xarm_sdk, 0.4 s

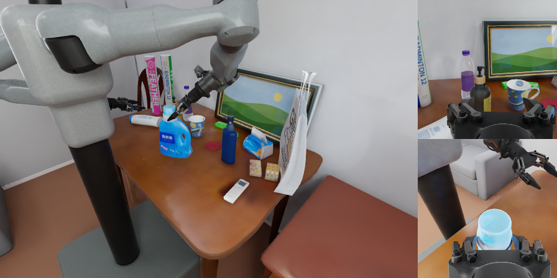R 316 -41 231, -53 52 -67, 70 71 -1, 65. L 297 209 211, 95 -15 -28, -15 -99 1, 89. Camera -108 -781 614, 56 65 -51, 76 -65 0
right.set_servo_cartesian([315.9, -40.5, 230.8, -179.0, -47.9, 134.7])
right.set_gripper_position(618)
left.set_servo_cartesian([297.1, 209.2, 211.3, 177.6, -73.9, -6.3])
left.set_gripper_position(850)

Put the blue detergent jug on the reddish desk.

right.set_servo_cartesian([316.6, -39.0, 234.9, -179.8, -48.2, 135.1])
right.set_gripper_position(234)
